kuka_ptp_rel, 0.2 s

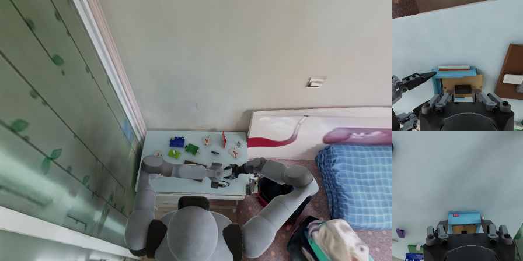R joints 30 44 -113 79 -113 -20 32, 475 -175 21, 9 70 -70, -99 13 0, 63. L joints -12 -82 73 -87 46 -4 69, 481 -118 35, 42 -6 -91, 14 99 0, 32. Camera -103 -24 1396, 56 3 -83, 3 -100 -2

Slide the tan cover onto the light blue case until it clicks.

R: GRIP(48.8)
L: PTP_REL {A1 0.07, A2 -0.37, A3 -0.04, A4 0.20, A5 -0.02, A6 0.12, A7 0.18}
L: GRIP(16.5)
